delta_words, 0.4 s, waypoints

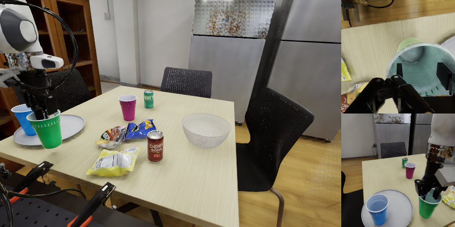R -407 279 498, 1 100 0, -91 1 42, 53. Camera 420, 2 43 90, 100 -4 0

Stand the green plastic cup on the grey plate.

R left 1 down 2 away 3 tipaway 0 open 1
